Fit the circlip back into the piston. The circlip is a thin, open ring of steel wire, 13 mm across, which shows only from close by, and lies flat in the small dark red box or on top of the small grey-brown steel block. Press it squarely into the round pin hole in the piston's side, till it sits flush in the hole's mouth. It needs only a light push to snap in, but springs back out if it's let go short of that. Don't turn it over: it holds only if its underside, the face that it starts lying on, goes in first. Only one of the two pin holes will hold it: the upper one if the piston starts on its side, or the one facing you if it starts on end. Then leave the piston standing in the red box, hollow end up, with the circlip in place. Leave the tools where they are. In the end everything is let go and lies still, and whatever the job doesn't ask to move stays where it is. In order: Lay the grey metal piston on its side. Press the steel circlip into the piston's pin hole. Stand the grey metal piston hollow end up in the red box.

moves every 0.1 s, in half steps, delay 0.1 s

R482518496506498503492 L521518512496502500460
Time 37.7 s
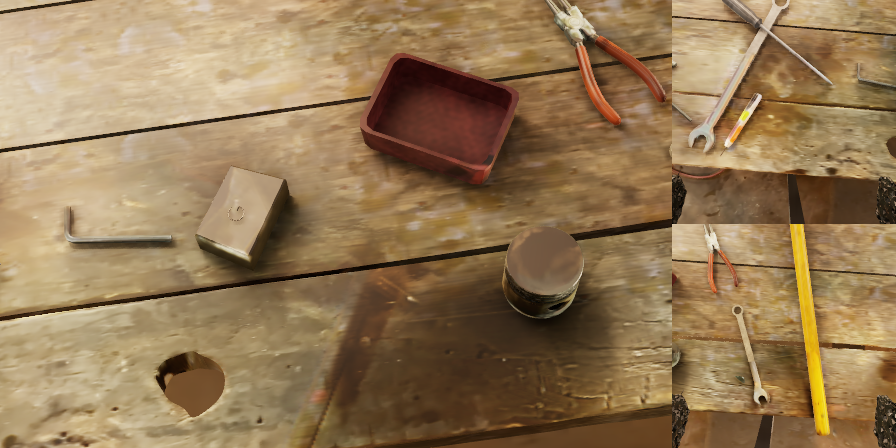C563 R577616339491589545598500518094 L401616304490588546598501520094

R467538493512496503492 L542536524492504499460
R467532491514498503495 L542538526492504499460
R462518496522500504500 L541540530494500499470
R459514504529502507500 L539542536494496501480
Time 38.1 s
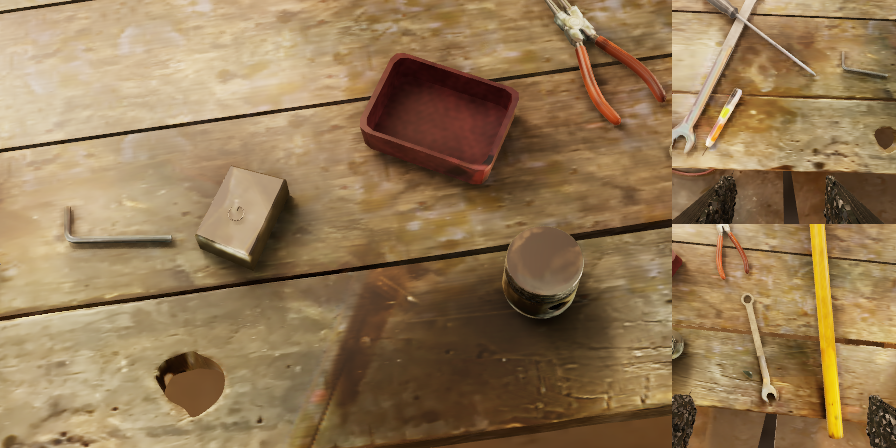C563 R571624337488588545598502522086 L408621307494591542599500515031

R454530500528502507500 L550552541492498501494
R456532502528502507500 L552554545492498501500
R457528508531504507500 L550554545492496501500
R457526510531504507500 L550552545492496503500
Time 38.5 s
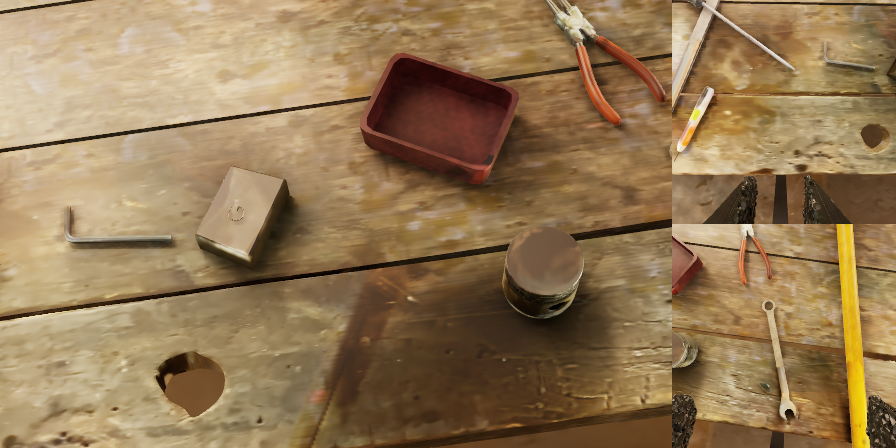C563 R563634333484585551596502527086 L419630312496593536599500512025

R457526510533506509500 L550554545492496503500
R457522512533506509500 L552556543492498503500
R457522514533508511500 L550556543492498501500
R457520514533508511500 L552554541492498501500
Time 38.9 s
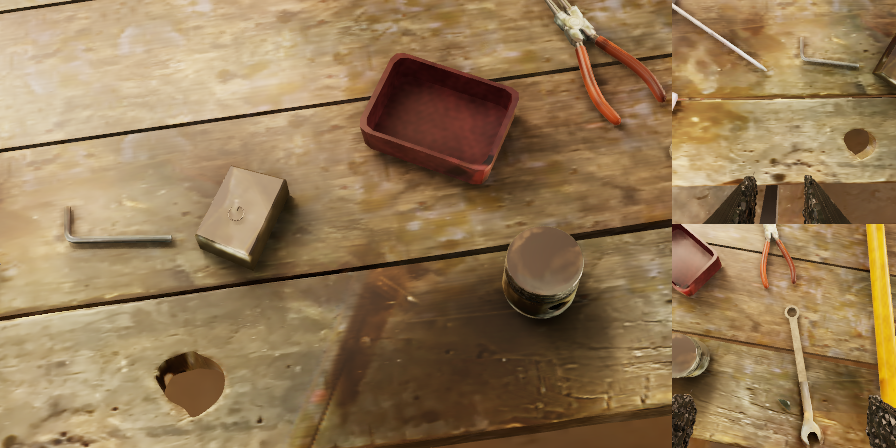C563 R554644331480579557595502531086 L428639318497595530600500509025

R456520516533508511500 L554556541492498501500
R456520516535508511500 L556556541492498501500
R456518516535508513500 L556556541492500501500
R456516516535510515500 L556554541492500503500
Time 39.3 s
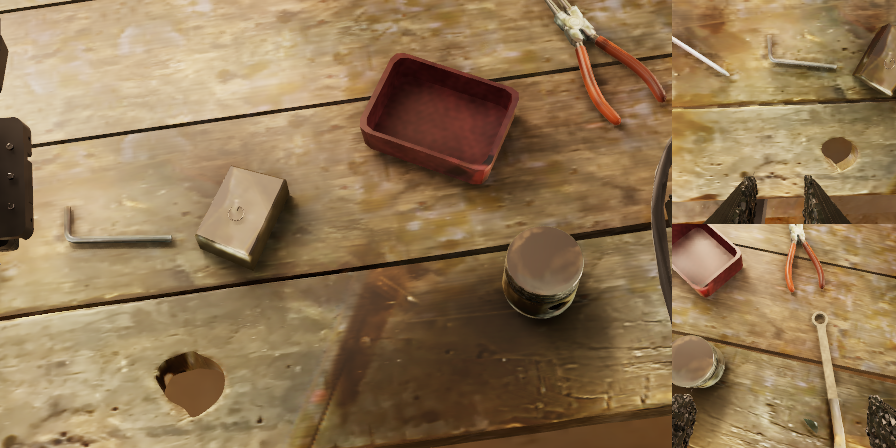C563 R546654328476574563594500535086 L438649324498597524600500507025

R456512516535510517500 L558548544494500501500
R454510518537510517500 L560542548496500502500
R452510518537510517500 L561536552498500500500
R452512518534510519500 L561536552498502500500
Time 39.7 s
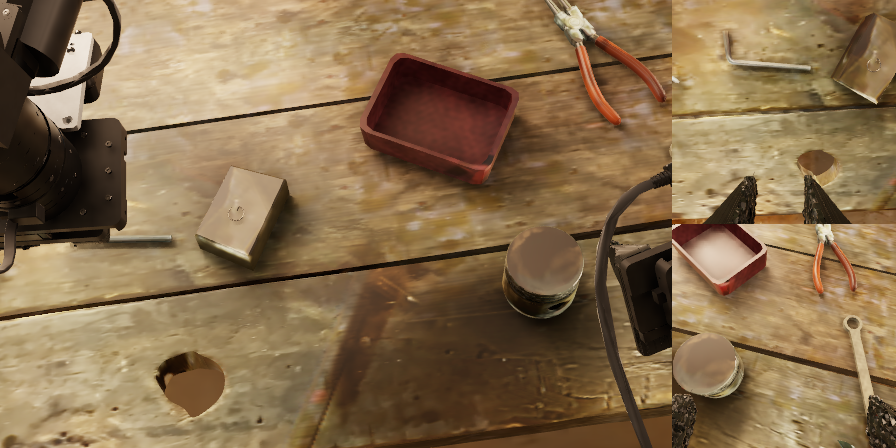C563 R538663326473566570593499538086 L448659329499599517600501505025

R450514517532510519500 L562540548496502500500
R454510518532510519500 L560540544494502499500
R456502518532510521500 L557536539494502499500
R462490519530510523500 L547528531494502499500
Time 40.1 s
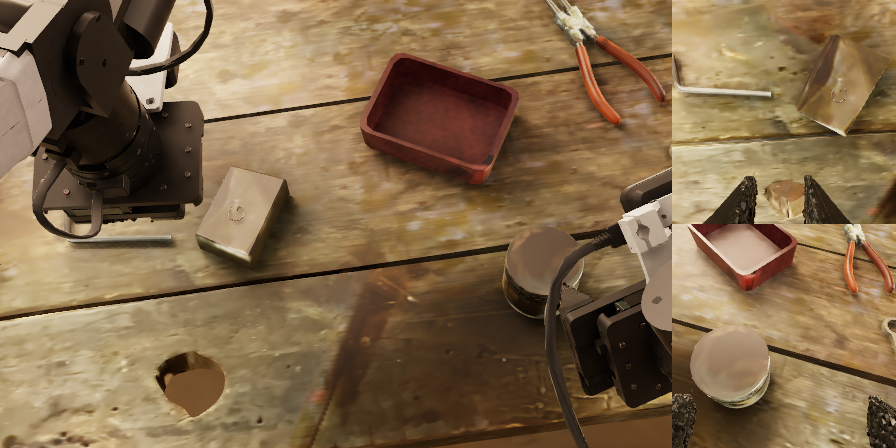C563 R531672325470560574592496540086 L456667336498599513600501503025

R468482519526510523500 L540522522
R472478519524510522500 L535518515494500497500
R476480516520510518500 L531516511494500497500
R481484512519508516500 L527514509494502497500
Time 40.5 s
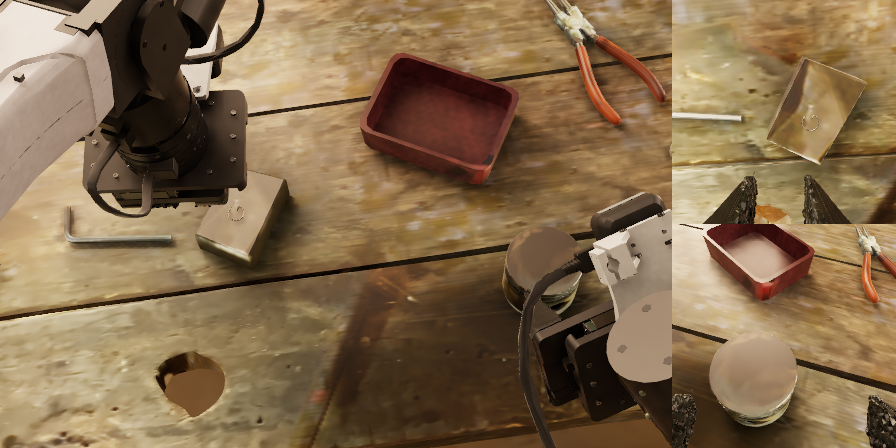C563 R527675325468553579592497540086 L461671340499599512600501503025

R485484511515508515500 L524512504494502499500
R489484511515508513500 L524510504494502499500
R489486509513508513500 L524510502494502499500
R489490507511506511500 L524512502492502499500
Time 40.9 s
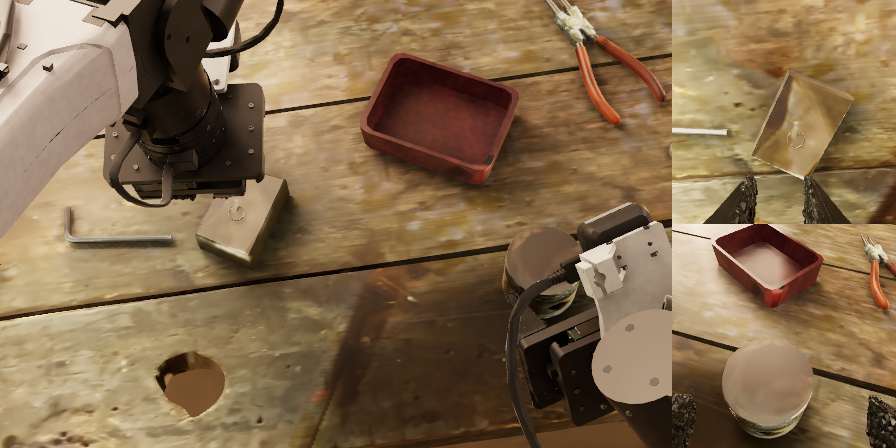C563 R525676325466549581592497540086 L463672342499599512600501502025

R491490507511506511500 L520512498492502499500
R495486508509508511500 L516508496492502499500
R497484508507508509500 L511506489492502499500
R499482508507508509500 L509502489492500499500
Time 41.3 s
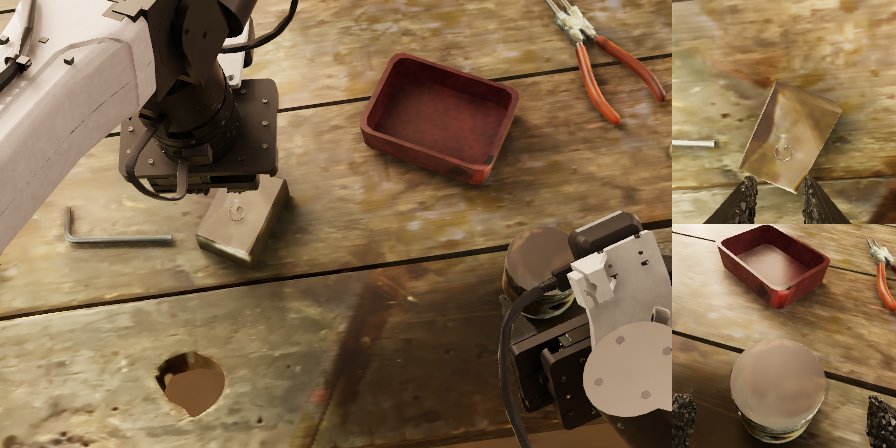C563 R524676325466547581592498540086 L465674343499599512600500502025

R501484506505508509500 L509502489492500499500
R501484506505506507500 L509502489492500501500
R501486506505506507500 L507502489492502501500
R502488504505506507500 L505504486492502501500
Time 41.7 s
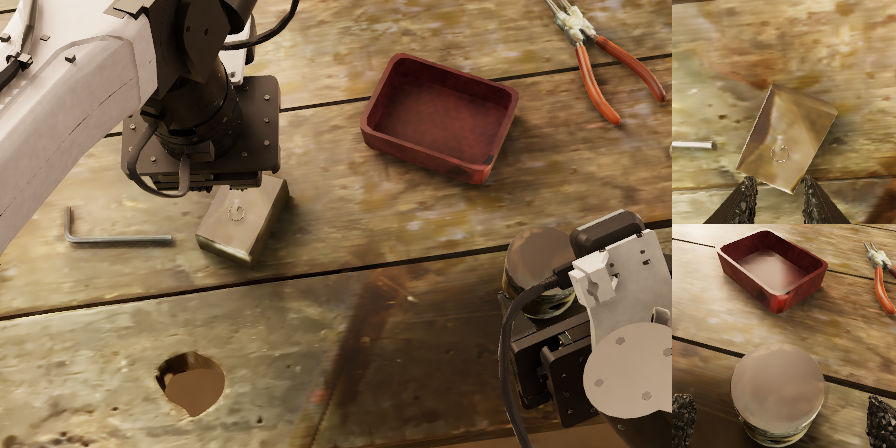C563 R524675326466545582592498539086 L466673344500599512600500502025

R500490504504504504500 L501504484494500501500
R502496502 L499502490
L499502494
hold
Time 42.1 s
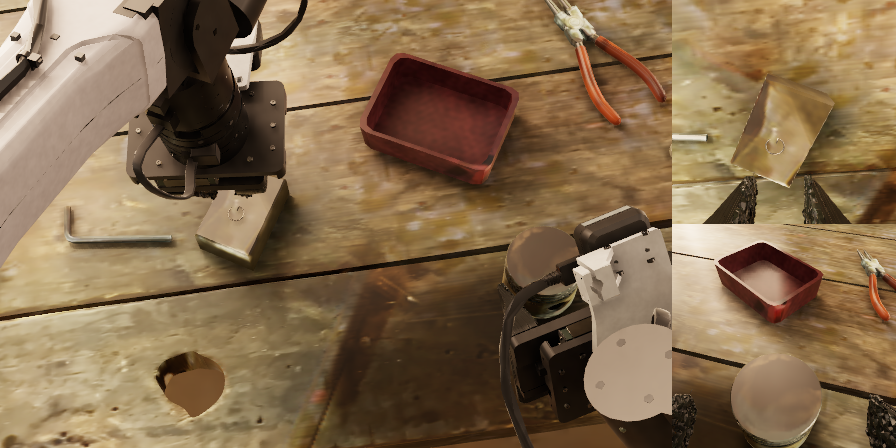C563 R524674326467543584593500537086 L466674342500600509600500502025

hold
hold
R495518510 L498514500
R490530517 L498526502500502500500
R488538521 L496534502
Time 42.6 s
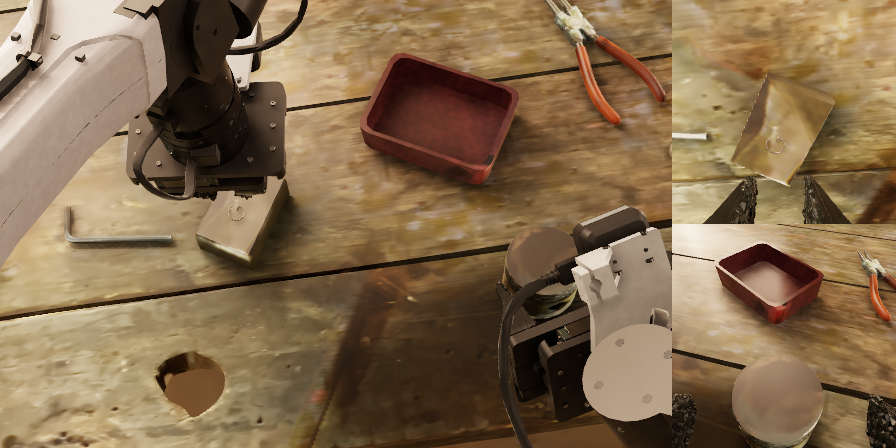C563 R523677327468544584593499537086 L466674341499600509600501502025

R488516517 L497530506
R480504516503494508500 L499528512
R477502514503492508500 L500526516
R481514512502492502500 L499528516
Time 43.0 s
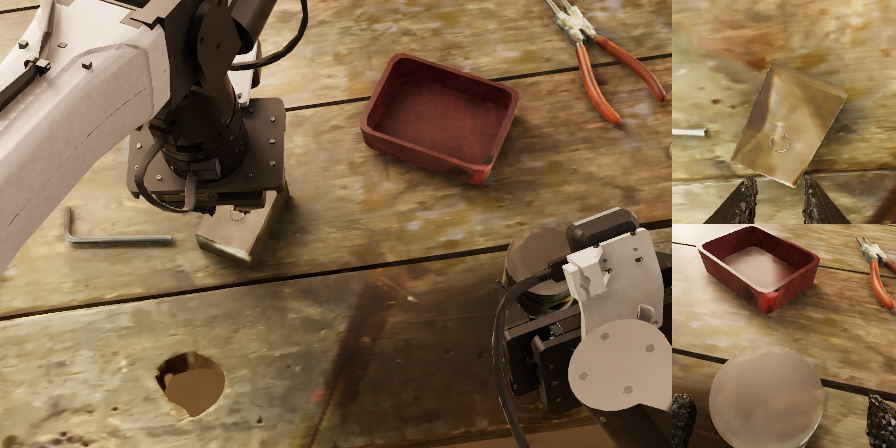C563 R523681329469544584594500535086 L466677340499600507600501502025

R479512510500492502500 L499530516
R479508512502492502500 L499528516
R479506512502492502500 L497528514
R477508514502492502500 L497526514
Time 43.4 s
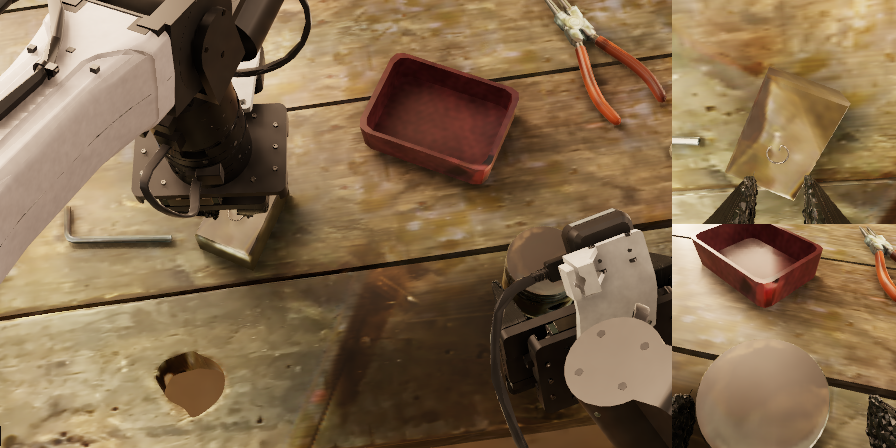C563 R523684330469544584594499535086 L466679341499600507600501502025

R477502512502492502500 L495524514
R477496510502492502500 L497520516
R477492508502492502500 L497516514
R479494506502492502500 L497514512
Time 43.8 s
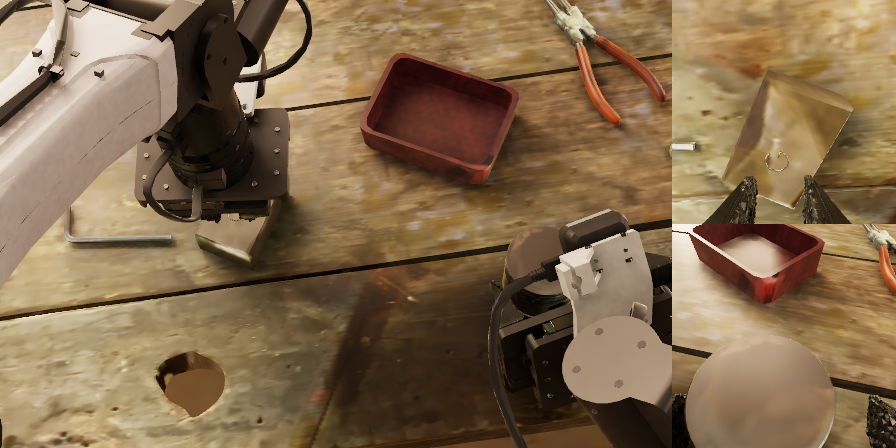C563 R523685331469544584594500535086 L466681341499600507600501502025

R481494506502494500500 L495514512
R481496506500494500500 L495514512
R486498505 L497512510
R492502501 L499506508
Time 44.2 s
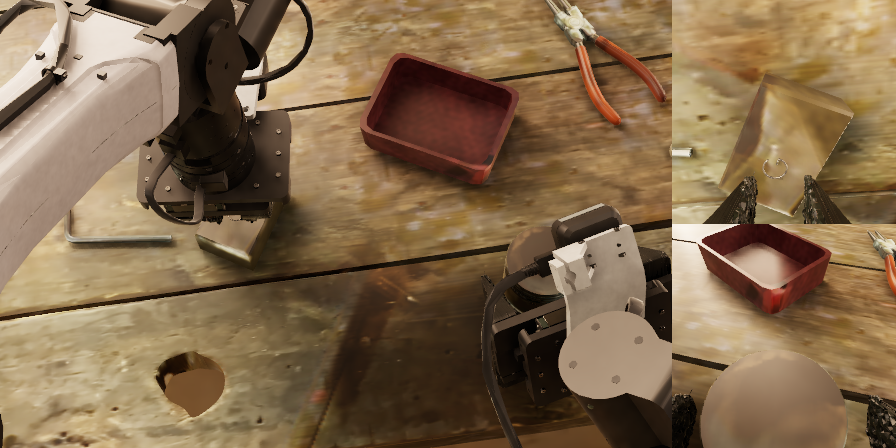C563 R520683332466542584593501537086 L466682341499600508600501501025

R498506498 L497504506
R500506498 L498502502
R502506498
R502506498
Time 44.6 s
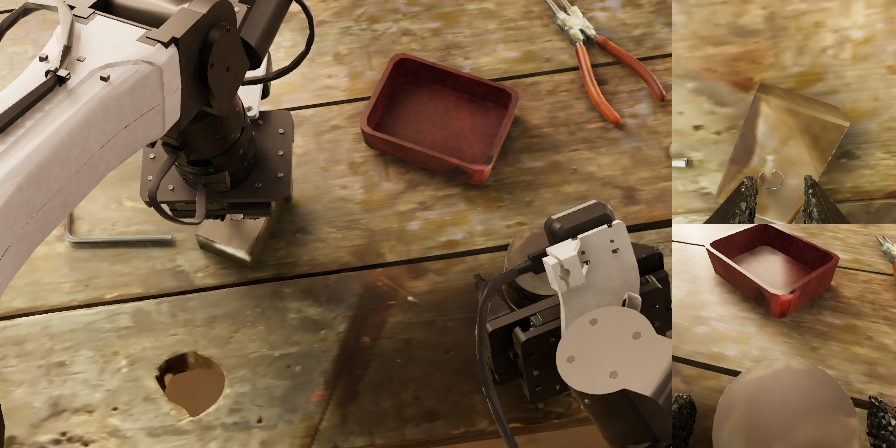C563 R520683332465543584593501538086 L466682342500600509600500500025

R504506498
R504506498
R502504500
hold
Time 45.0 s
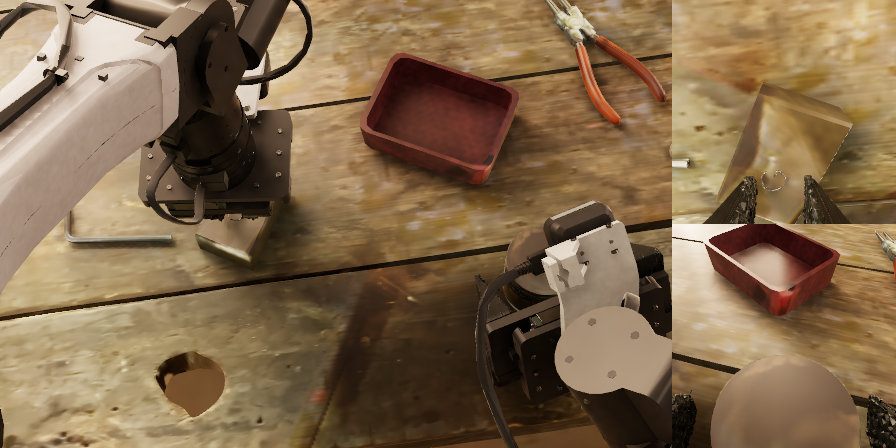C563 R520684332466543583593500538086 L466682342500600509600500500025

hold
hold
hold
R502500500500500500460
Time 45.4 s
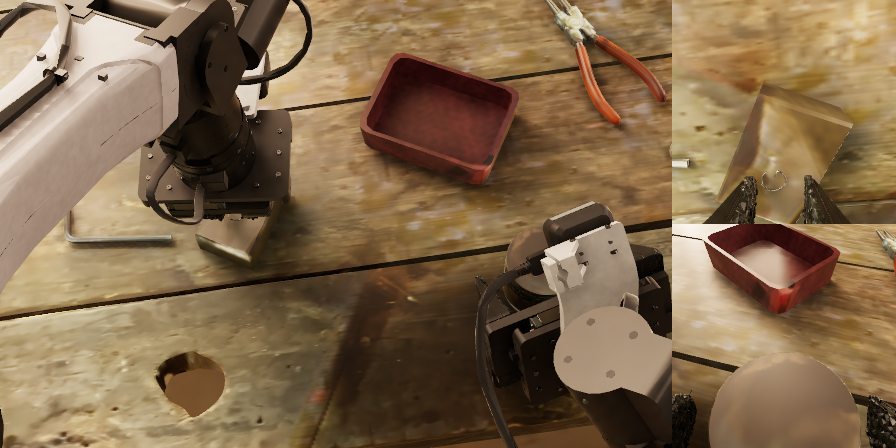C563 R520684332466544583593500538086 L466682342500600509600500500025

R500500500500500500460
R500500500500500500460
R500500500500500500460
R500500500500500500460
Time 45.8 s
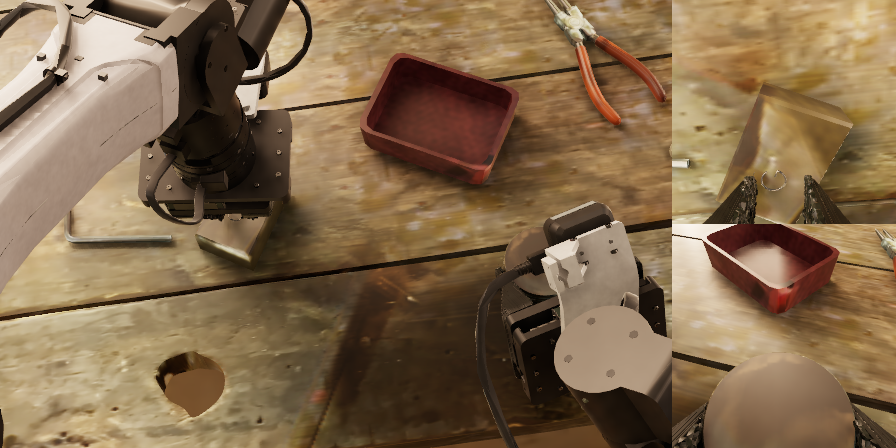C563 R520684332466544583593500538055 L466682342500600509600500500025

R500500500500500500460
R498490498490502499490
R496478496478506498490
R495470491464510497490
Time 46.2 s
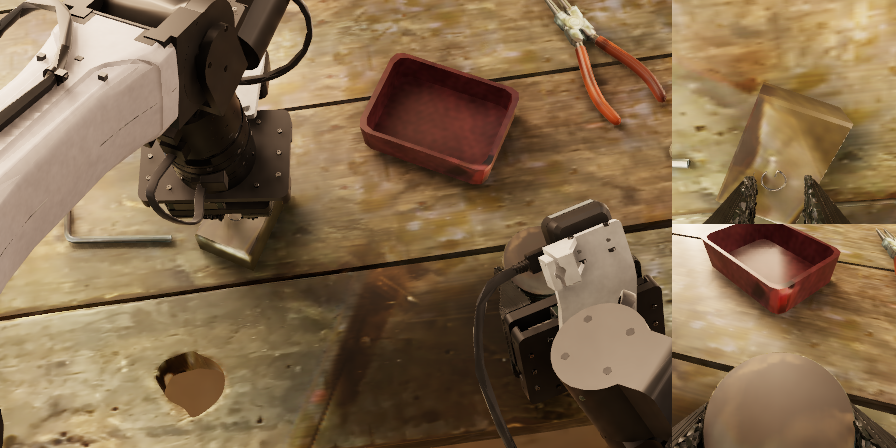C563 R520684332468548582593499537055 L466682342500600509600500500025

R493462489456514500490
R493470487452516500490
R498482480446518495490
R501498472444518493490
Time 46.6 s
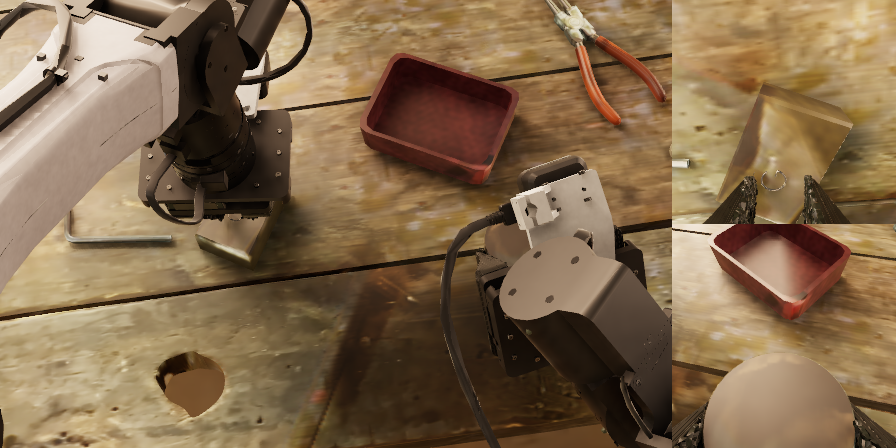C563 R516679332473565571595505532055 L466682342500600509600500500025

R499498472446518495490
R495498471448520497490
R492504473446520497490
R493508471446520495490
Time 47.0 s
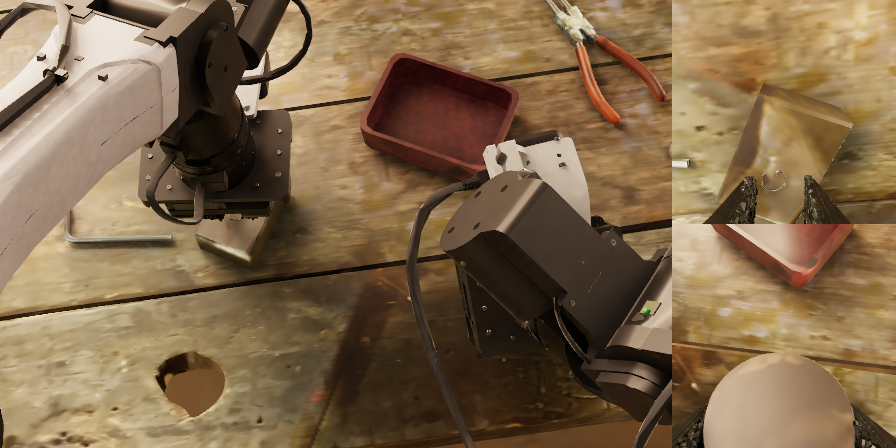C563 R513679329481584550597509522055 L466682342500600509600500500025

R491504471446520495490
R491502469446520495490
R489500469446520495490
R491498467446520495490
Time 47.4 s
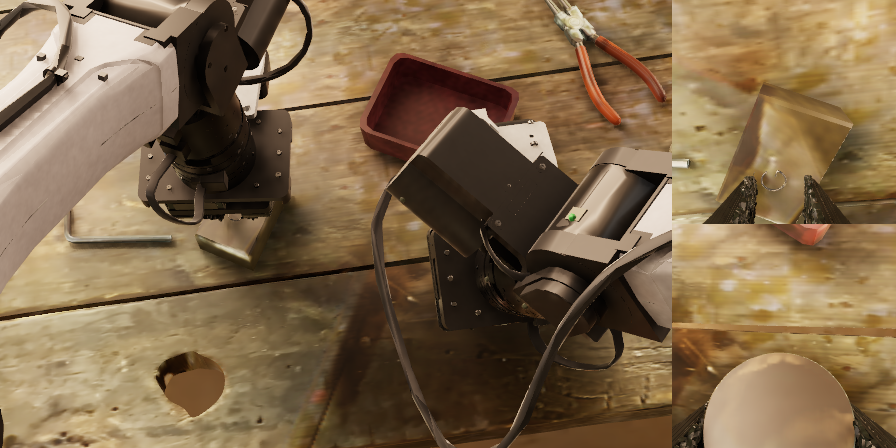C563 R510680327486594532599511513055 L466682342500600509600500500025

R491498463444518495490
R494498461444518493490
R494498459442518493490
R494498455442518493490
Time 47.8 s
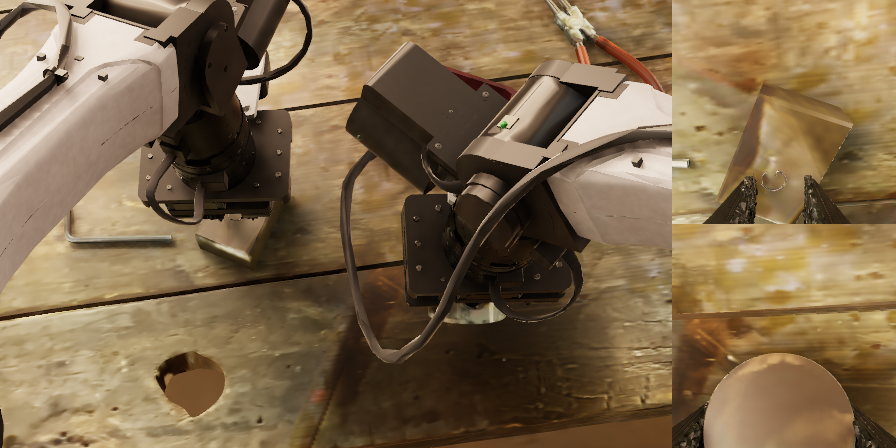C563 R506680326489599509599511502055 L466682342500600509600500500025

R496498453441518490490
R499500452439518490490
R501502450437516490490
R507508450441516490490
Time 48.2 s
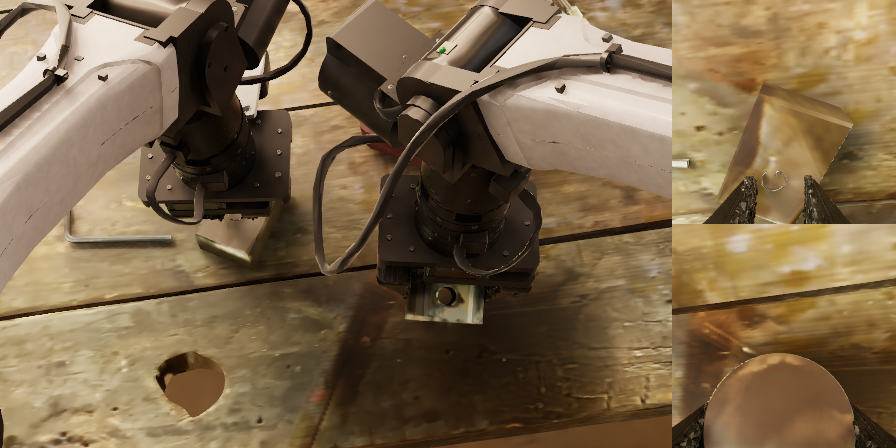C563 R503683325490599486599509493055 L466682342500600509600500500025

R511506449447514489490
R513500451455512490490
R510496455463510492490
R512498459467508493490
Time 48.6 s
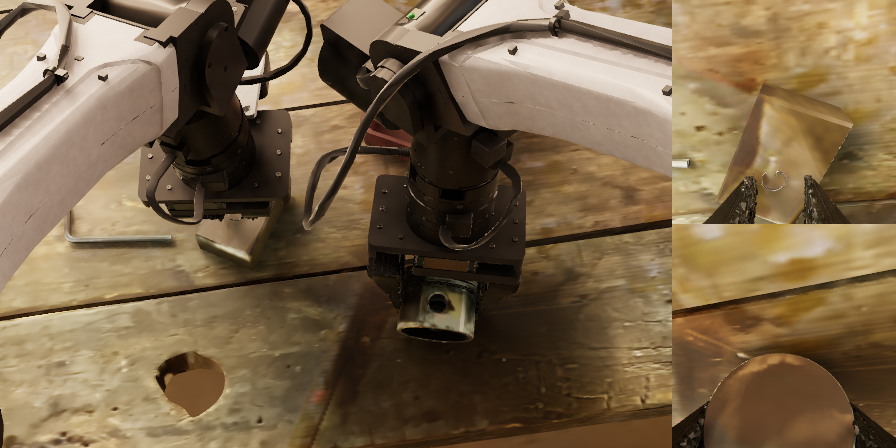C563 R502686323491595470599506487055 L466682342500600509600500500025

R514500461469508491490
R515504465473506489490
R517508465477504490490
R517506467481504490490
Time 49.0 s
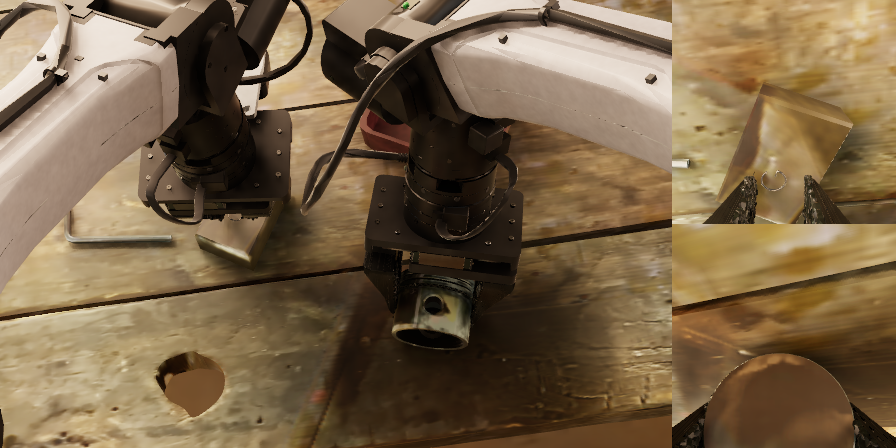C563 R502686322490593465599506485055 L466682342500600509600500500025

R519506470483504490490
R519506470483502488490
R519506470485502489490
R519506470485502489490
R519506470485502489490
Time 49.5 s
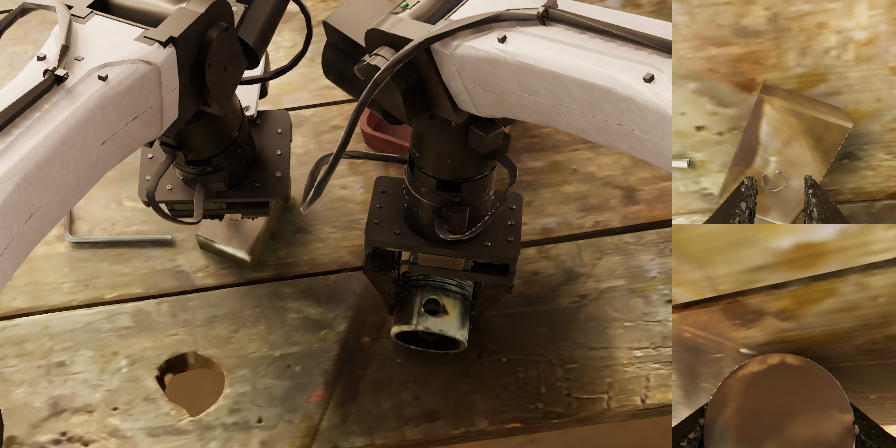C563 R502686322489592463599505485055 L466682342500600509600500500025

R519506472485502489490
R518506476489502491490
R513504485493502491490
R511504489497502494490
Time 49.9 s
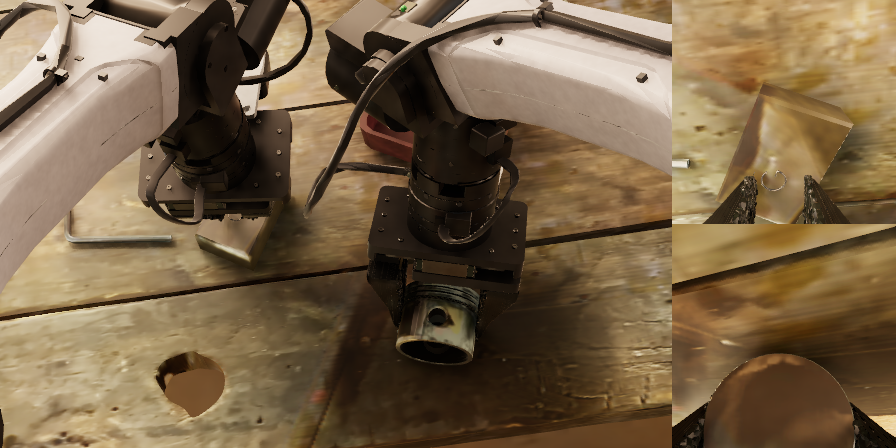C563 R503687320491591460599503484055 L466682342500600509600500500025

R511504491497500494490
R509504495
R506502497
R504502498
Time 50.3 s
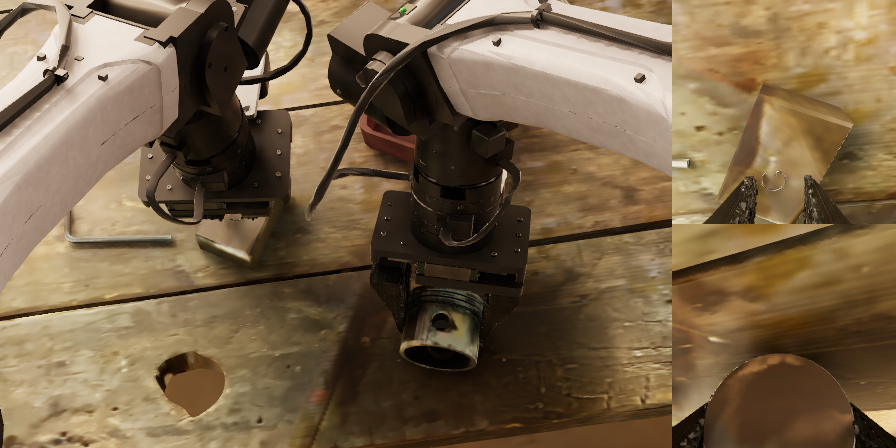C563 R504687318492590458599501483055 L466682342500600509600500500025

R504502500
hold
hold
hold
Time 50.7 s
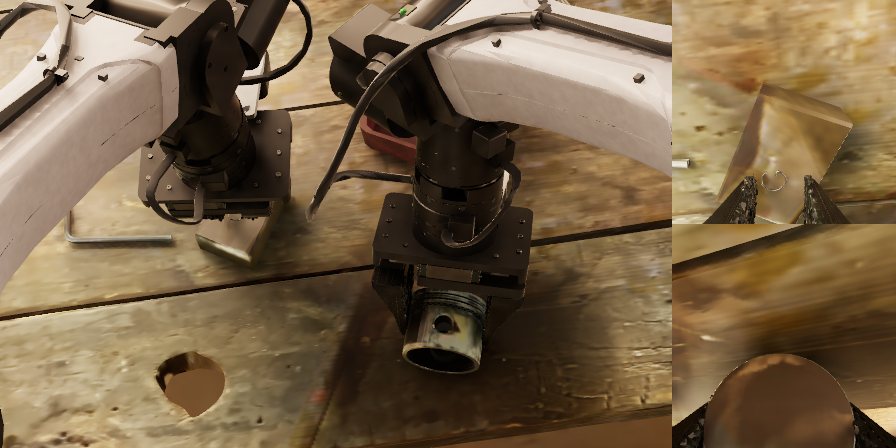C563 R504687318493590457599500483055 L466682342500600509600500500025

hold
L500502502
L500508502
L500514504
L500520504
L499520506
L499518506
L499512506500500500487
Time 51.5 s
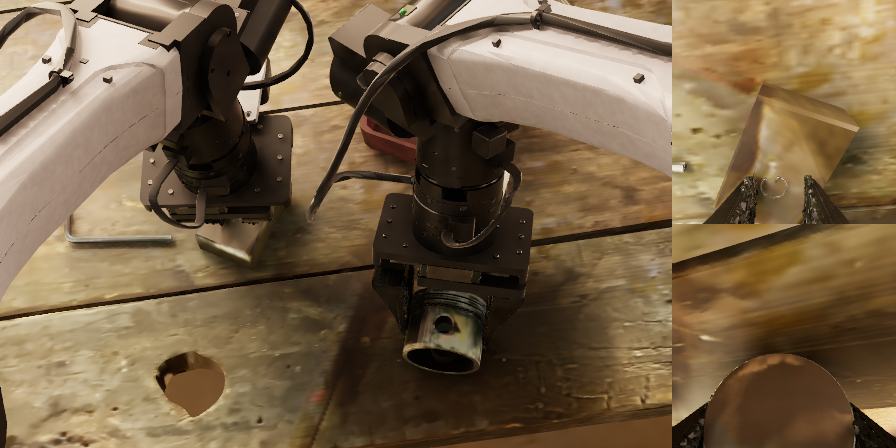C563 R504687318493590457599500483055 L466684342499600508600501500025

L499510506500500500487
L500510504500500500493
L500510504
L498510504
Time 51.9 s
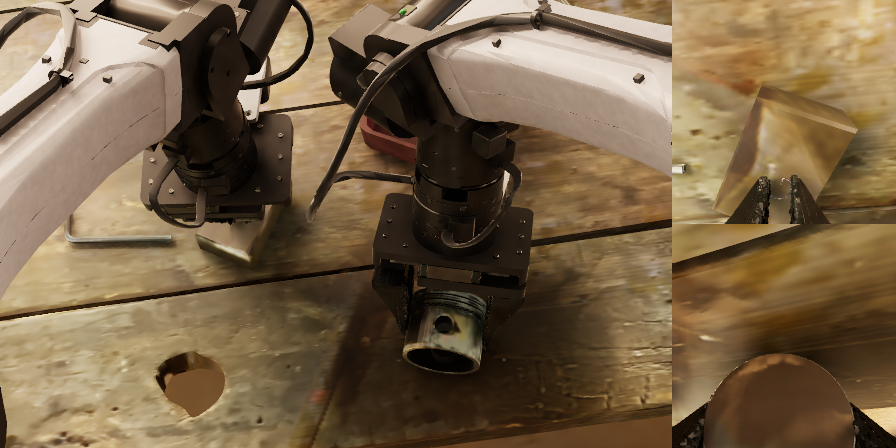C563 R504687318493590457599500483055 L466684342500600509600500500013

L500510504
L500510504500502500494
L500508504500500500494
L500508502
L500508504
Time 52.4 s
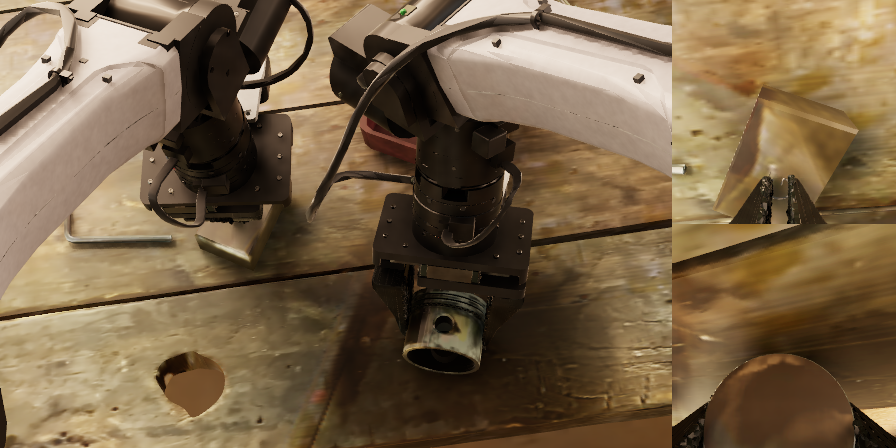C563 R504687318493590457599500483055 L466684342500600509600500501010

L500508502
L500508502
L500506502
L500506502
L500504502
L500500500
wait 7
R500502502502500500532 L500496500
R500502502502500500532 L500492500
R500500502502500500527 L500488500
R488494503499502506500 L500482500
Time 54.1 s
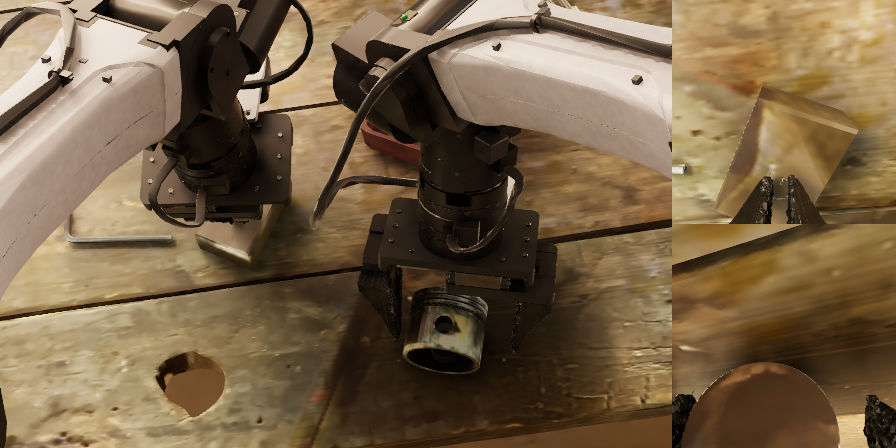C563 R506688318496591458599497484085 L466684342500600509600500501010

R484470499511502507500 L500478500
R482448494524502504500 L500474500
R483428486538502502500 L502468502
R482408482552500501500 L500462502
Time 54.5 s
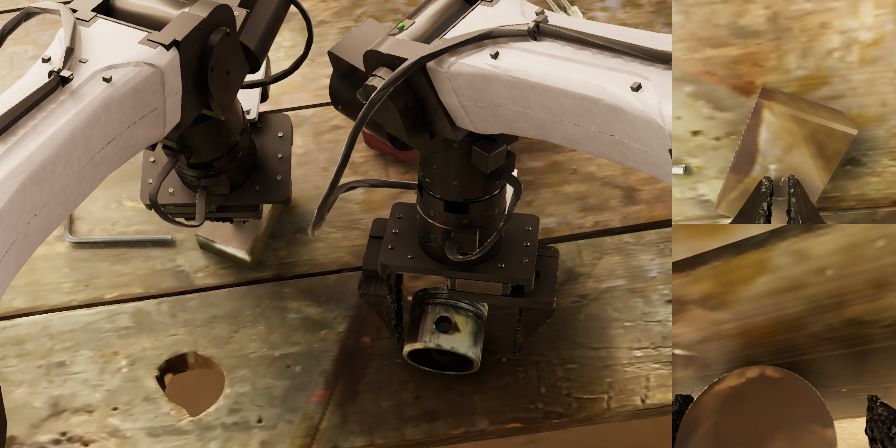C563 R506687316499593463599495485085 L466684342500600509600500501010

R482416482558502501500 L500458502
R486438483560504500500 L498454498
R488464483560508500500 L498454496
R487474485562508500500 L497454494
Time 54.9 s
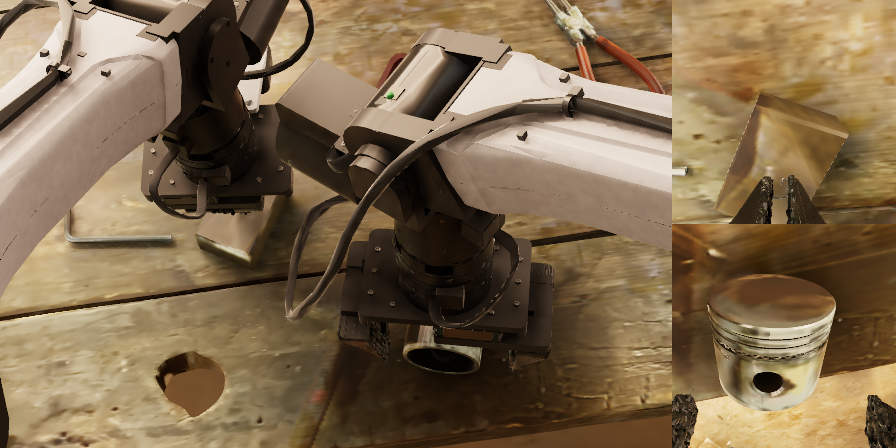C563 R505678310504599489599495488085 L466682344500600510600500501010

R483474486564508502500 L497452492498502500500
R477468490566508506500 L497452492
R477466492568508508500 L505452486
R478464494568510508500 L516450479498504500500
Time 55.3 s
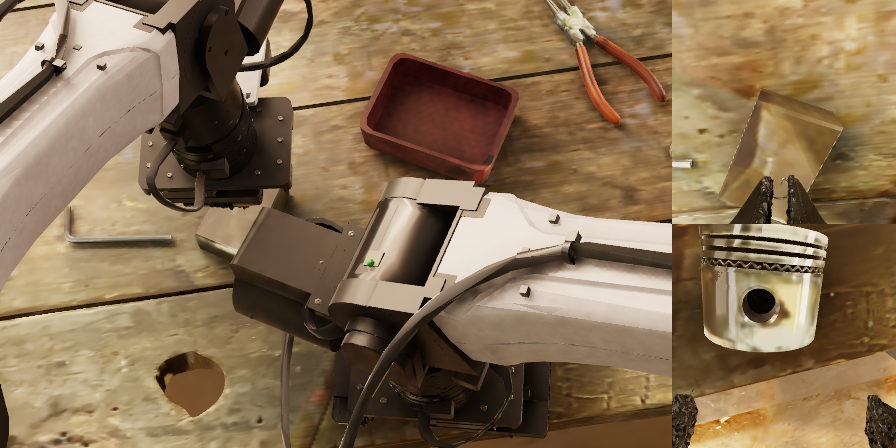C563 R504679303509598516599492489085 L466680343500600509600500500010

R482464500568510508500 L537448465498506500500
R483466506568510508500 L555444453500508500500
R487468515561510510500 L576442441500510500500
R490472519555508509500 L584438436502508500500
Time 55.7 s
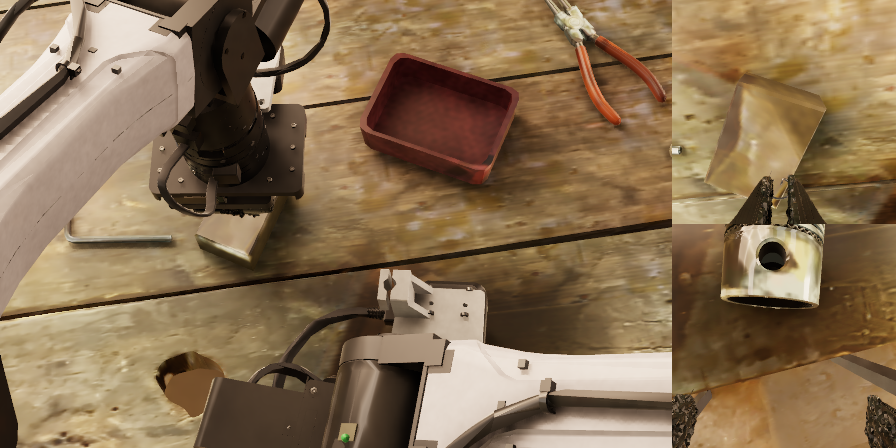C563 R502677299511589544599494488085 L472680339500600507600501496010

R492478521550508507500 L574434437502506498500
R494486520548506504500 L568430440502502498500
R494490518546504502500 L566426440504502498500
R497492516546502502500 L568422440504502496500
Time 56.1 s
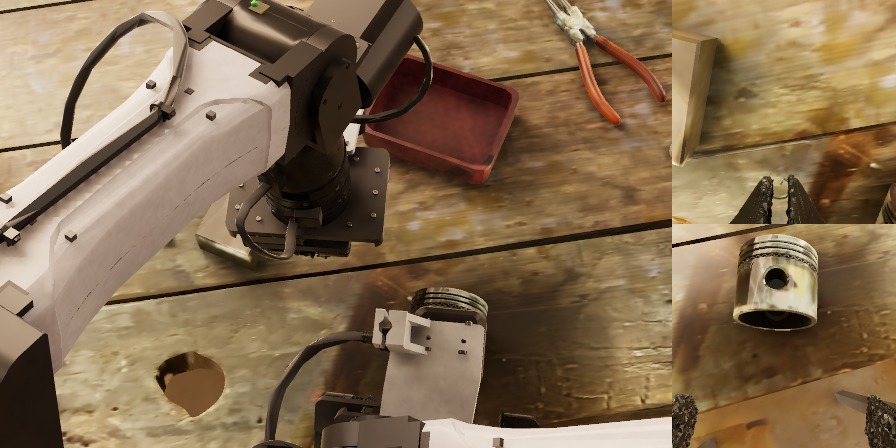C563 R502676300512578561599496486085 L485680331499600505600502491010

R495488516546502502500 L570424442504504496500
R495486514544502502500 L563426448504502496500
R495486514540502504500 L550432455504502496500
R497484512534502503500 L540440458
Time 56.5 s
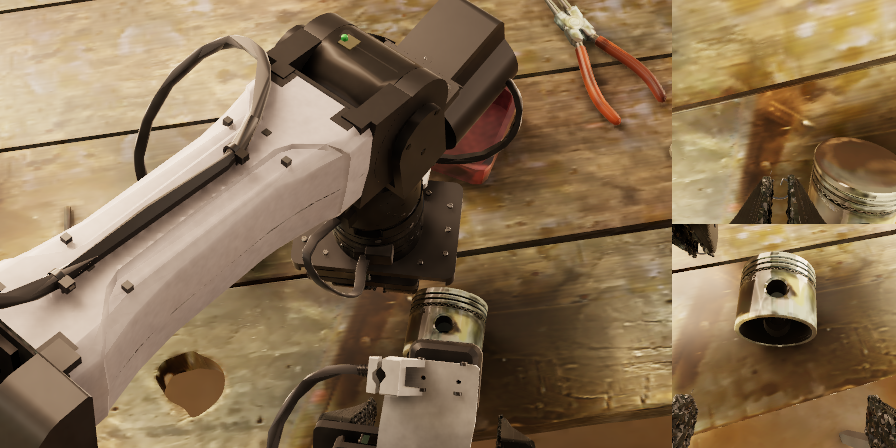C563 R502678301513565575599497485085 L496676324500600506599501487010

R499480512526502502500 L523446468
R501482508522500500500 L519448472
R501480506522500498500 L519452474502500498500
R502482504520498498500 L519456474
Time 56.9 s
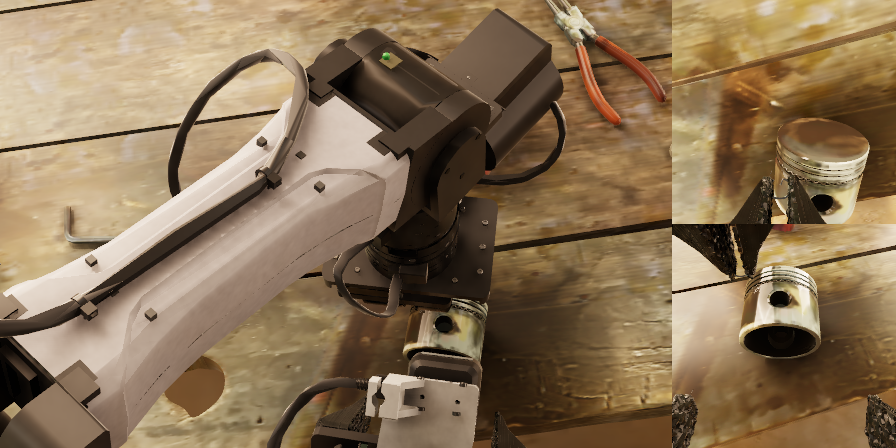C563 R501678302513558580599500484085 L499676321500600505599501487010

R504482504518498496500 L521456474
R501480506518498498500 L521458474
R504480504516500496500 L518460476502502500500
R504482504516498496500 L516462475
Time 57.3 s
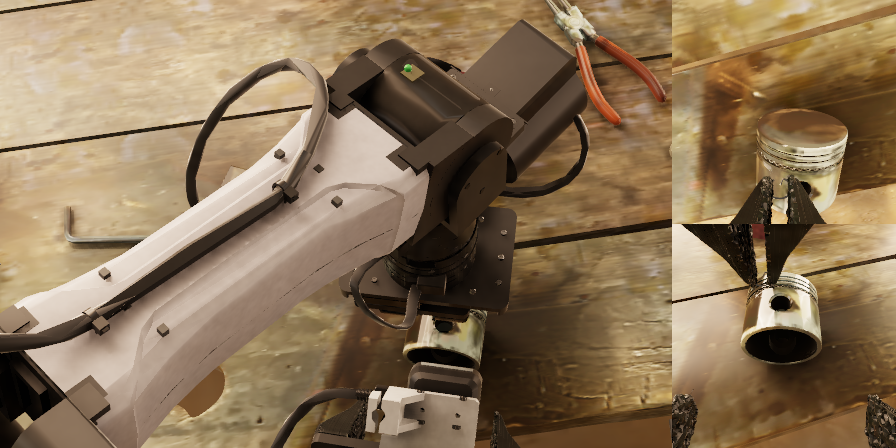C563 R501678302513553583599501483085 L503675319501600506599500486010

R502482502514498495500 L514464477
R500478502512498497500 L508466481
R502480502511498495500 L502470482
R500480502508498497500 L500470484
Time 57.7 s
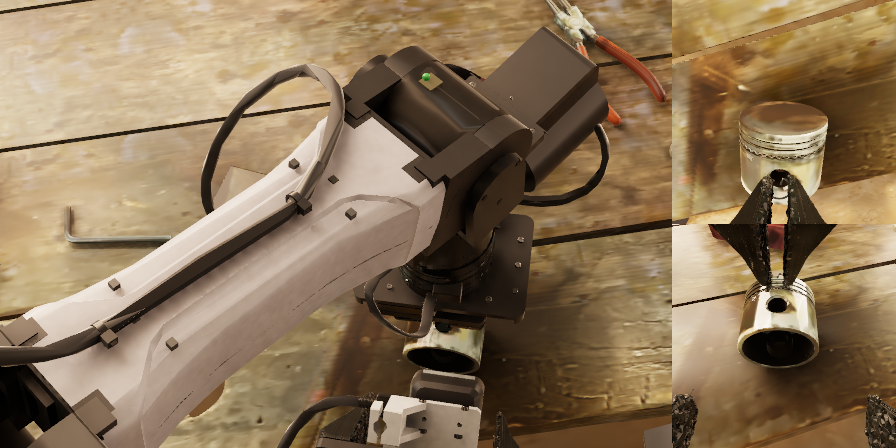C563 R502678302514550585599501483085 L504674318501600506599500485010

R498482502506498497500 L499470486
R498488500 L499470486
R498492500 L499470486
L499474486
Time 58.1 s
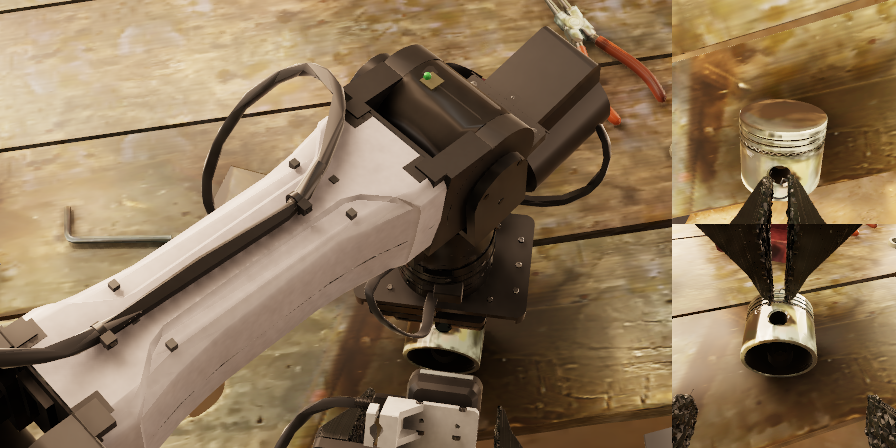C563 R502675302514547587599500484085 L505673317501600506599500485010

L497480490
L496484496
L496484502
L500486504
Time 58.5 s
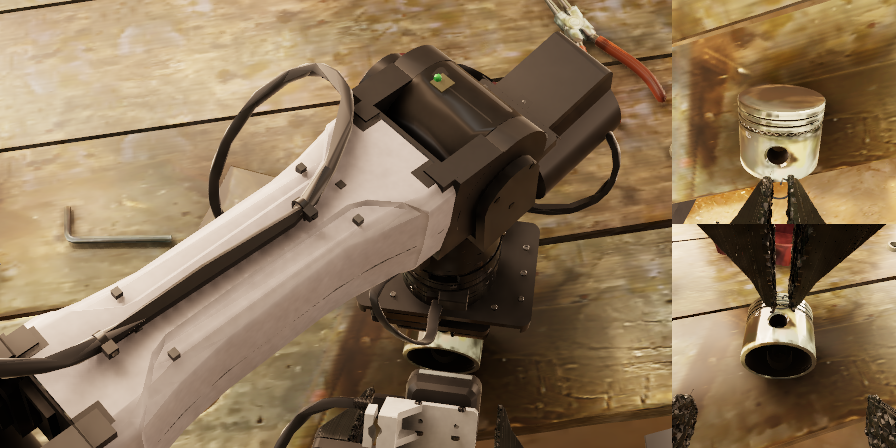C563 R502675302514547587599499484085 L504672316500600505599501485010

L500488504
L500488504
L500488504
L500490504
L500490504
L500490504
